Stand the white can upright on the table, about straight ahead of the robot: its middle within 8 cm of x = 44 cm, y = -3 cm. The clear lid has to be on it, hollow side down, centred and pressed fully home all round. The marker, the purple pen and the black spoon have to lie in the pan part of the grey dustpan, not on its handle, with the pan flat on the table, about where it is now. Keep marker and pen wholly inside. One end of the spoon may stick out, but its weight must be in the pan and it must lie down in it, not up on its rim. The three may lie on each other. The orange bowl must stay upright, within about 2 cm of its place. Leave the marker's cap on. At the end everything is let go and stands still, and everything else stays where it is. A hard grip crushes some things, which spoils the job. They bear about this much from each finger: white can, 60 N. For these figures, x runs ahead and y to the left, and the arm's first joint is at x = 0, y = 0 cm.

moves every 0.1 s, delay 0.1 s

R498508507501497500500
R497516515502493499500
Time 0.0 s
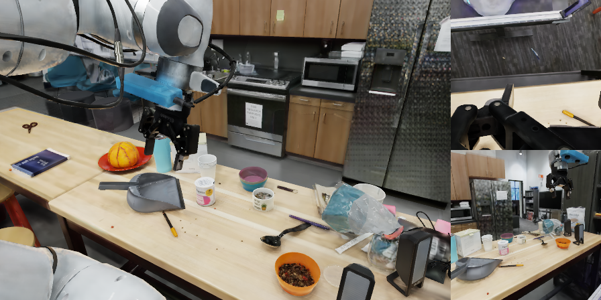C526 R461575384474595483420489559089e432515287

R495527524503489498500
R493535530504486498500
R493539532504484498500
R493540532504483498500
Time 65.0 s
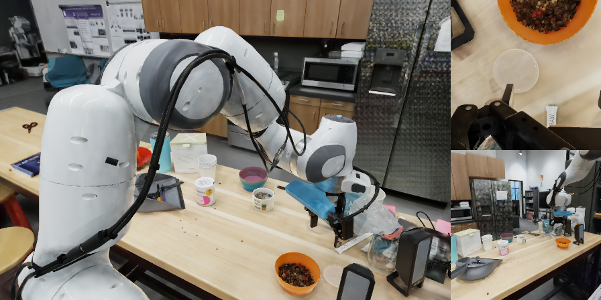C526 R563644400501600497456503590089e476520345

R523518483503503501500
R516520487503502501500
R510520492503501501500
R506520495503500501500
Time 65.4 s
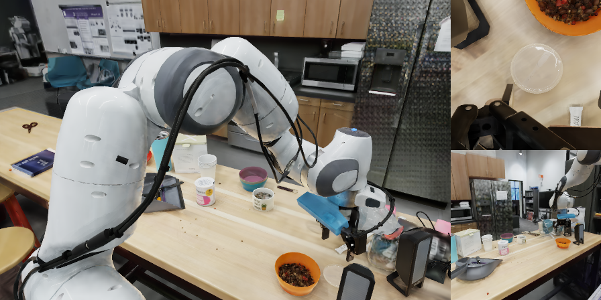C526 R569651395501600497458503591089e480523347

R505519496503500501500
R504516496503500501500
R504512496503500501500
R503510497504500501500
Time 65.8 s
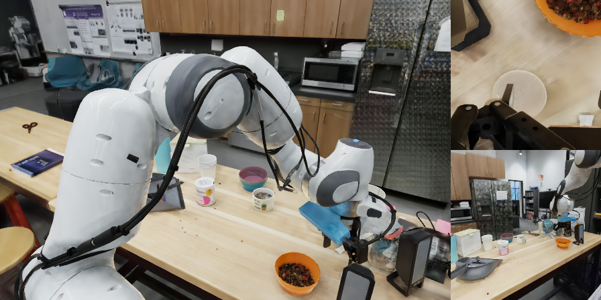C526 R570657393501600496458504591089e483526349

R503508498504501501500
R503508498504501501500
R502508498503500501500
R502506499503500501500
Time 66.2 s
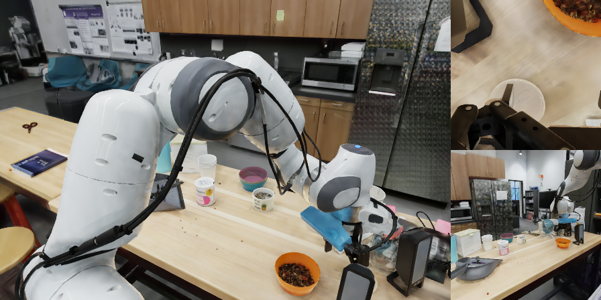C526 R571659392501600497459503591089e484527350

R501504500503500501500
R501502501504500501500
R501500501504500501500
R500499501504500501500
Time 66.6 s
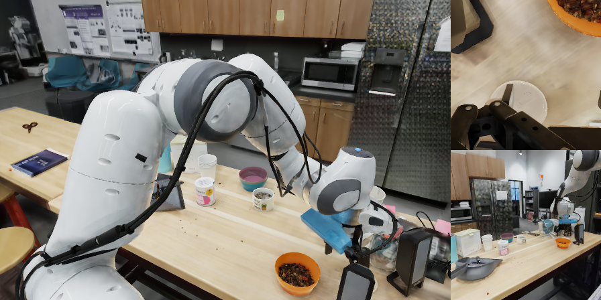C526 R571660392501600496458504591089e484527350

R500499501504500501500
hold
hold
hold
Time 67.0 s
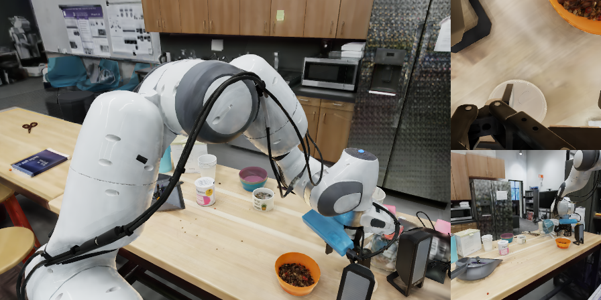C526 R572661392500600499458501591089e485527350

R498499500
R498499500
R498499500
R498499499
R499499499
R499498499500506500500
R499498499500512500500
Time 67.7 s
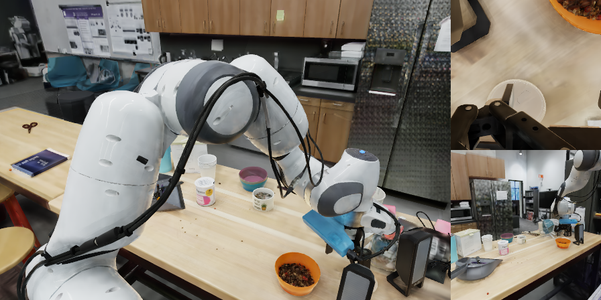C526 R572661392500600500459500591089e485527350

R499499498499520500500
R499500496499525500500
R500504495499528500500
R500507495498528500500
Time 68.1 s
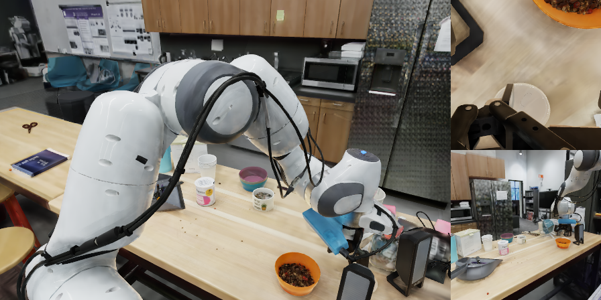C526 R572661392499600501474499597089e485527350

R502512494498529500500
R505516495498529499500
R511518493498529499500
R515520492497529499500
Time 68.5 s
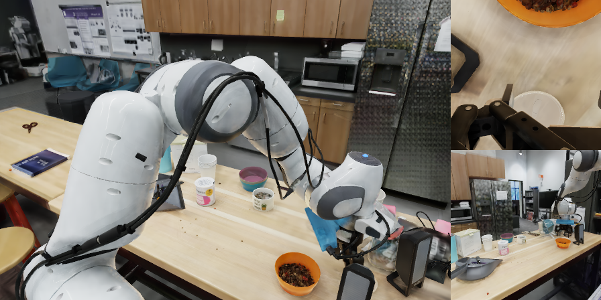C526 R572663390499600502505498600089e485528351

R521517492497527499500
R524513494497524499500
R525510497498520499500
R520508500498514500500
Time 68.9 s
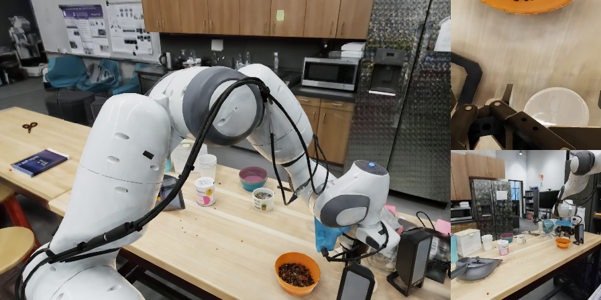C526 R576666388500600502526498597089e487531353

R517506500498511500500
R515506500497510501500
R514505499497509501500
R513505499497509501500
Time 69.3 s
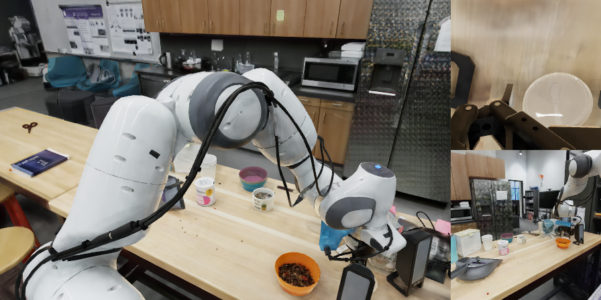C526 R581667387501600502536498593089e489533355

R513505499498509502500
R512505498498509502500
R510504499498507502500
R507504499497505502500
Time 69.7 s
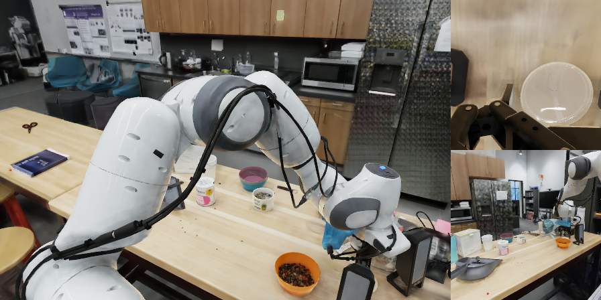C526 R583667387502600502541497591089e490534355

R504504500497503502500
R503503500497503502500
R502503500497503502500
R502503500497503502500
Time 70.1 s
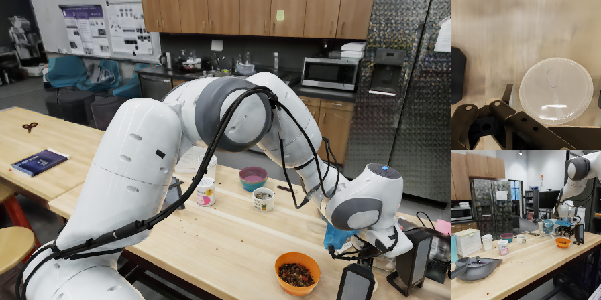C526 R584667387501600502543498590089e491535356

R502503500498502502500
R502502500
hold
hold
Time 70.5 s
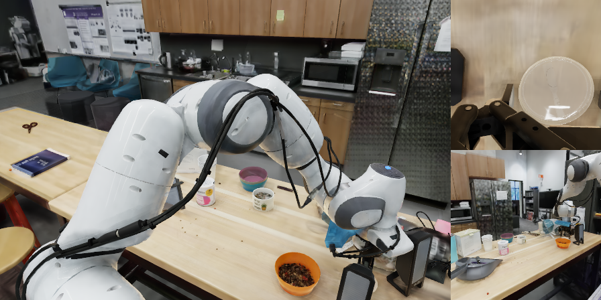C526 R585668387499600501545500589089e491536357

hold
hold
hold
hold
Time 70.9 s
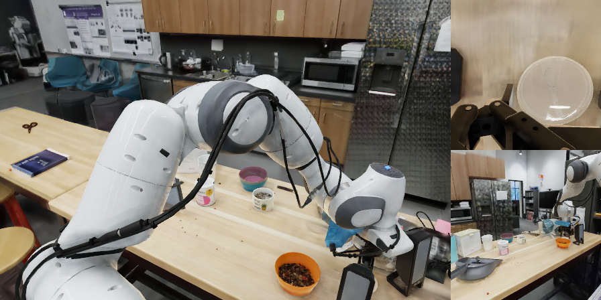C526 R585668387499600500545500589089e492537357

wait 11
R499502499
R500505499
R500508498
R501510499
R502509499
R503509500
R503508501
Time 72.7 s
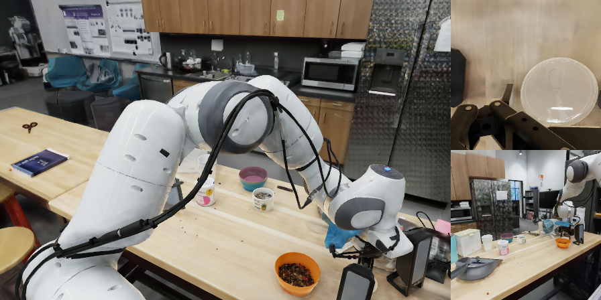C526 R584669386499600499545501589089e492537357

R503507501
R503507501
R503507501
R503506502
R504505502
R505503503
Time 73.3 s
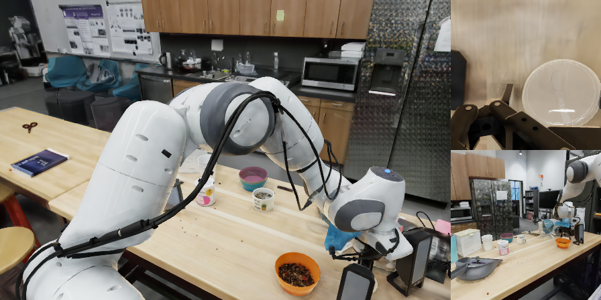C526 R584671386498600499545501589089e492538357

R504501503
R503500502
R502499502
R502499502
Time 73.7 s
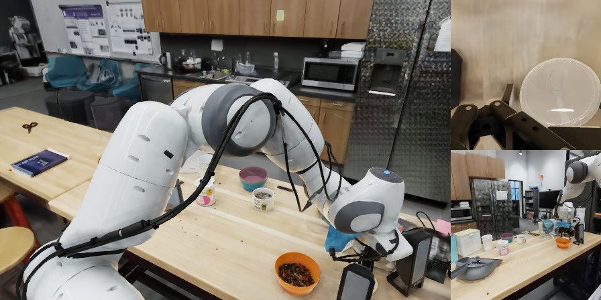C526 R585671386500600500545501589089e493538357

hold
hold
hold
R499501500500500500460
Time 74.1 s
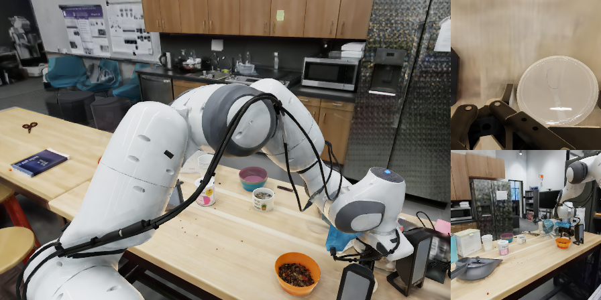C526 R585671387500600500545500589089e493538357

R499500500499500500460
R499500500499500500460
R497503499499500500460
R497502499499500500460
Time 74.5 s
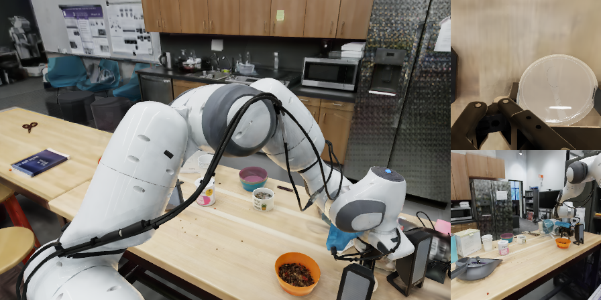C526 R586670387500600500545500589078e493538357

R497502499499500500460
R497503499
R497502499
R497502499
R497502499
R497502499
R497502499
R497502499
R497502499
R497502499
R497502499
R497502499
R497502499
R493499499
R488496499
R479487501499498500490
R470478502499497500490
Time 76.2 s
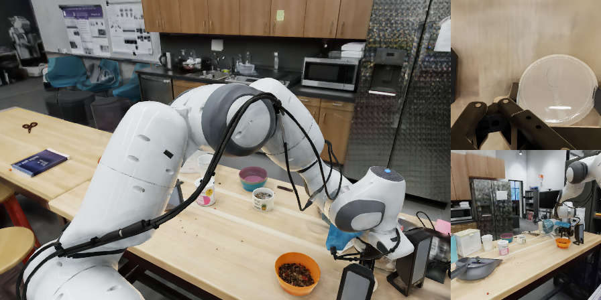C526 R585670387500600500544500590078e492538358

R464467505499495500490
R463456507500493500490
R460449512500496499490
R457445515500500499490
